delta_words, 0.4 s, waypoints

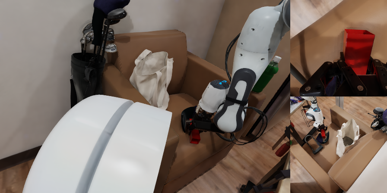R 329 670 594, -1 99 10, -100 -2 4, 44. Camera 482, 6 60 80, 100 -9 0

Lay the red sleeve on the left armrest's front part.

R left 4 up 44 near 4 tipaway 0 close 1
